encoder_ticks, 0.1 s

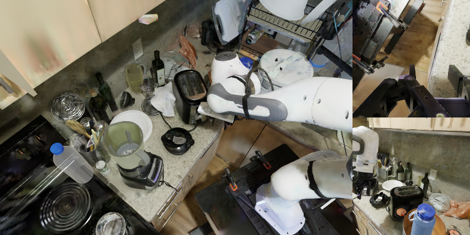R joints -7 -24 18 -148 10 114 61, 345 83 212, -19 1 -98, 83 54 -16, 50. Camera 7 495 1032, 48 -27 -84, -50 -87 0
1972,1777,2252,370,2156,3343,2739,50

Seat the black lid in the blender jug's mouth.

1956,1831,2283,391,2226,3413,2923,50
